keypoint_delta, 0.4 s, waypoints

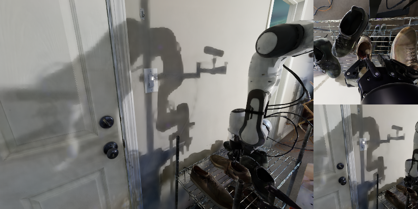R 473 561 640, 11 99 5, -88 12 -47, 36. Camera 476, -1 27 96, 100 4 0

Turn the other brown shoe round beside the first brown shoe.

R510597504504500502496501498
